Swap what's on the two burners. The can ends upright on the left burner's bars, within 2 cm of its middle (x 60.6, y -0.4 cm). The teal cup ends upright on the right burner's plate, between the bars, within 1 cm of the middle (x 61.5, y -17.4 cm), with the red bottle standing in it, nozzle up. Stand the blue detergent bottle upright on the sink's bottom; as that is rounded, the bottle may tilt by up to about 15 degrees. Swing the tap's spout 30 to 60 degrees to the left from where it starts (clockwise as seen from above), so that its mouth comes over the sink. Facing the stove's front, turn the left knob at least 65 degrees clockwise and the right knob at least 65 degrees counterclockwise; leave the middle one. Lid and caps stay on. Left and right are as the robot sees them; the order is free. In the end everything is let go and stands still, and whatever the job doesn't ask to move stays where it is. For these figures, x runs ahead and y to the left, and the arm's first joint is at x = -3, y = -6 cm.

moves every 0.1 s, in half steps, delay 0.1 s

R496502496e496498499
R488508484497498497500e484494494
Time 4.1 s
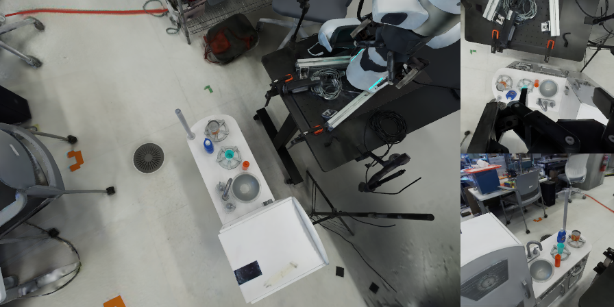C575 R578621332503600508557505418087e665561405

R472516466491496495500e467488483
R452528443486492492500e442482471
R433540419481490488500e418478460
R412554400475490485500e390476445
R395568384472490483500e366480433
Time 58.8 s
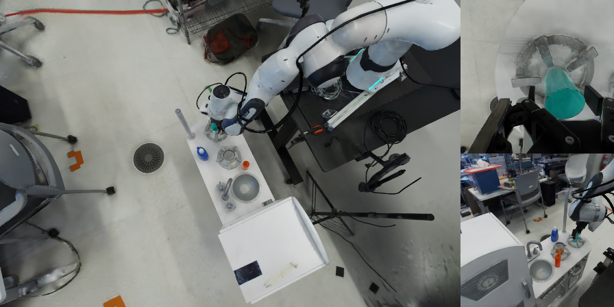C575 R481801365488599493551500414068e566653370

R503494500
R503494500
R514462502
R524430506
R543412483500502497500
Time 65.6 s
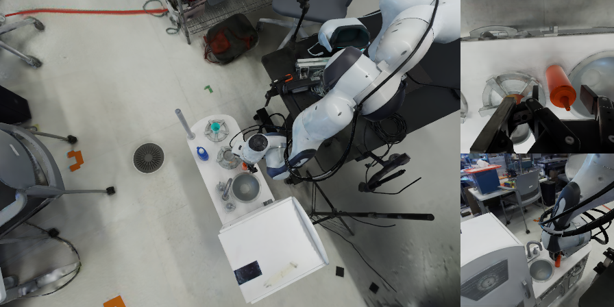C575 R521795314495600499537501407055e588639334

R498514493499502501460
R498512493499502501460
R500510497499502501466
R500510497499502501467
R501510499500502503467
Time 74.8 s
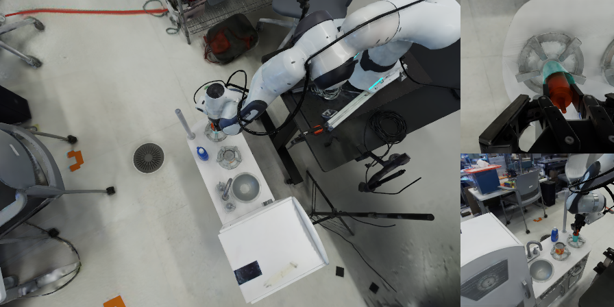C575 R480790364494600498535500406033e567644364

hold
hold
R503500500500500500523
R503500500500500500523
R503500500500500500523
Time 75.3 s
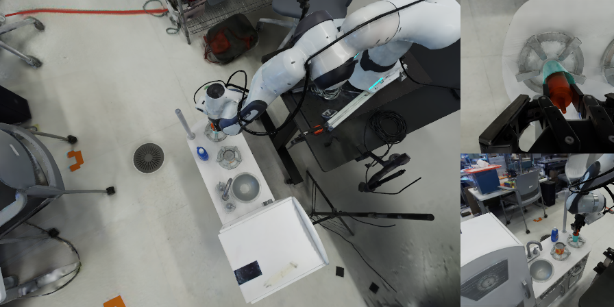C575 R480790364493600498535500406033e567644364

R504500501499500499522
R502498507500500500514
R500498511501500499505
R500498511
R500498511
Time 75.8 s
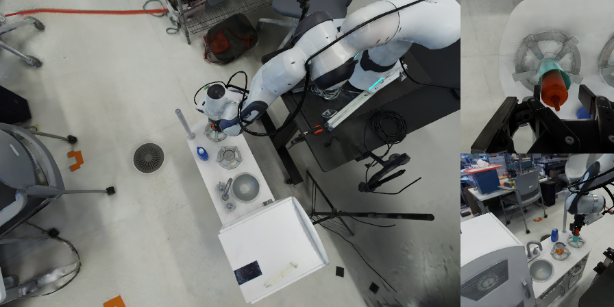C575 R480790363493600497536500407056e567644364

R502498510
R502498507
R503498503
R504500501
R504500498
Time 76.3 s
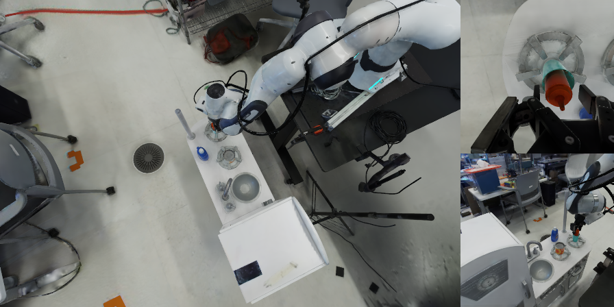C575 R480790364493600498535501406056e567644364

R506474500
R507448501
R521438506
R537434510501498499500
R567454516503496500485
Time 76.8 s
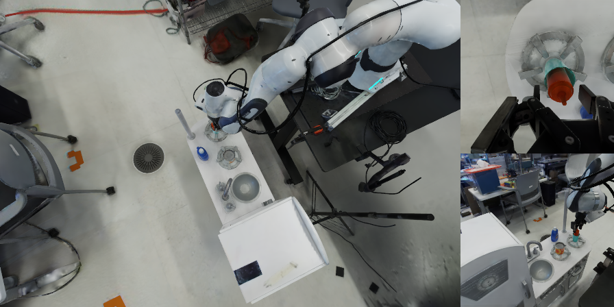C575 R480787365493600498535501406056e567641364

R589474522504494501485
R583488516506496503488
R585506513506496503476
R584516512504494504478
R575518510503494503478
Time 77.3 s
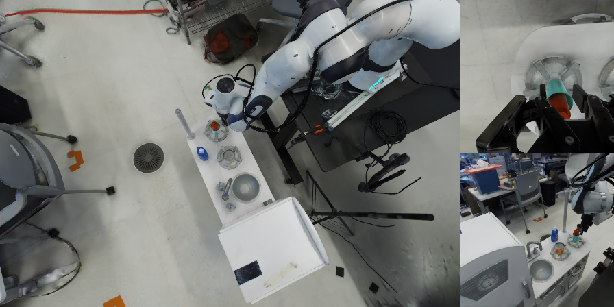C575 R492786370494600501536503407038e567634362

R574526511503494503466
R570532513502496504475
R566538514503496506484
R562552516503496506493
R559562519503496506500
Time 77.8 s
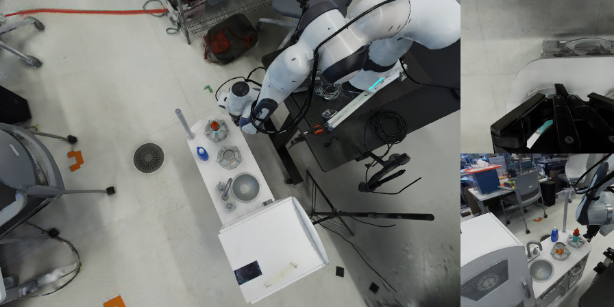C575 R506794373494600504538506408000e567635362

R556568516503496506500
R544578514503496506500
R533582511505496507500
R517580505503496508500
R501558499500496508500
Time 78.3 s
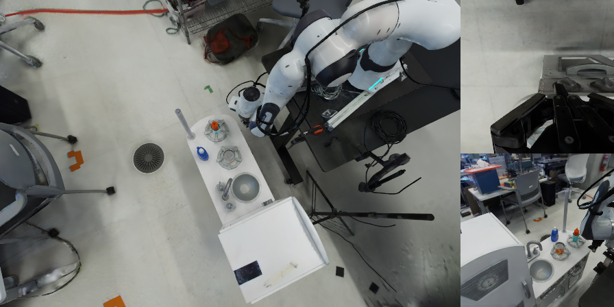C575 R518807377495600507539509409000e567644365

R490554491500498508500
R482548487499498507500
R478544485499498507500
R482542484499500507500
R487538485
